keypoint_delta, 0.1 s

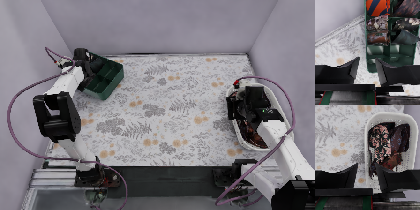R 344 718 389, 7 76 65, 99 -15 7, 57. L -391 716 561, -53 75 39, 48 -11 87, 54. Camera 852, -2 86 52, 100 2 0

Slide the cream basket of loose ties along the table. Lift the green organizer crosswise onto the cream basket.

R503510508505502496496504496 L498514507497504492502501500
